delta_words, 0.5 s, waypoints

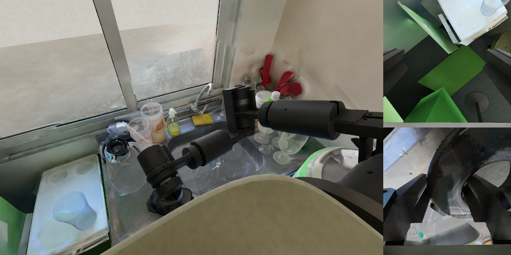R -45 677 279, -1 95 32, -99 -6 15, 36. L -573 320 60, -14 96 24, 97 18 -15, 78. Base. Head -32 46. Camera 730, 1 72 70, 100 -1 0

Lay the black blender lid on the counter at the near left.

R left 18 up 4 near 26 ccw 3 tipleft 1 close 21 L right 0 tipaway 0 B500500500 E501500
